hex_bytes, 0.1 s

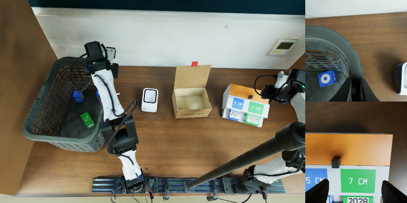R 610 725 516, 15 82 55, 97 0 -26, 60. L -169 652 580, 5 75 66, 100 -1 -7, 11. Camera 940, 3 84 54, 100 -4 0

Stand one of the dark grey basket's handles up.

80080080080080080066A80C7F17D680A7FD7FAF02
